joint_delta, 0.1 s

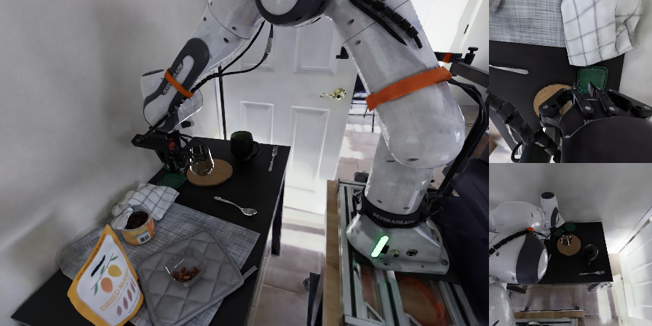R joints -11 36 2 -103 -3 139 89, 646 -100 62, -1 -1 -100, 99 -10 -1, 30. Camera 182 498 547, 27 -80 -54, -95 -30 -3

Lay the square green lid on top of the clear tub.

R499501501498501504498500
